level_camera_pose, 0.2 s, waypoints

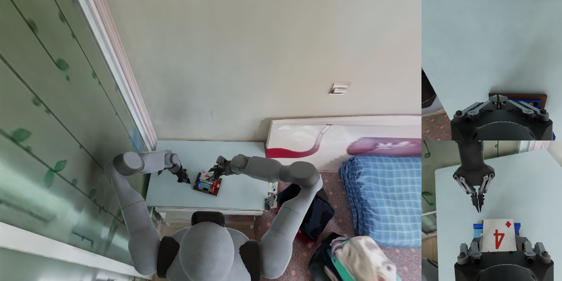R -39 1269 603, -59 79 17, 28 0 96, 59. L -159 1346 588, 34 94 -8, 24 -1 97, 4. Camera 1396, -1 83 56, 100 2 0
R490817401441579517528500596059 L460836397534594492524499597004

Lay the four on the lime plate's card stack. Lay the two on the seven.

R490817401441579517528500596046 L459838399540591489526500597003
